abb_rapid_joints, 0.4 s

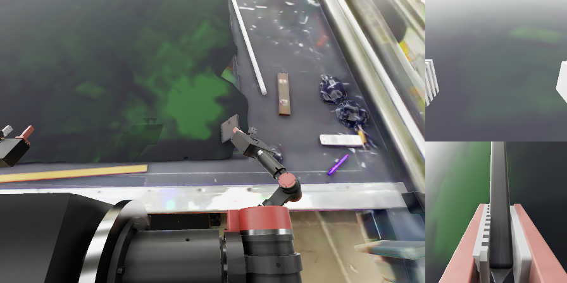R joints 90 -93 -43 -103 58 79 -27, 401 -405 91, 81 37 -45, 0 -77 -63, 10. L joints -51 -88 105 -141 29 34 -18, 397 413 142, 94 2 -33, 0 -100 -5, 70. Camera 36 -297 759, 43 -1 -90, -2 -100 0
T_ROB_R: MoveAbsJ [89.6,-92.9,-42.7,-103.1,58.3,79.3,-26.9], vmax, fine, tool0;
T_ROB_R: g_MoveTo 9.5;
T_ROB_L: MoveAbsJ [-50.5,-87.9,104.6,-141.4,28.5,33.8,-18.4], vmax, fine, tool0;
T_ROB_L: g_MoveTo 70.0;

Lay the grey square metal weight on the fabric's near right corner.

T_ROB_R: MoveAbsJ [86.9,-95.4,-41.7,-103.3,61.4,79.3,-28.0], vmax, fine, tool0;
T_ROB_R: g_MoveTo 0.0;
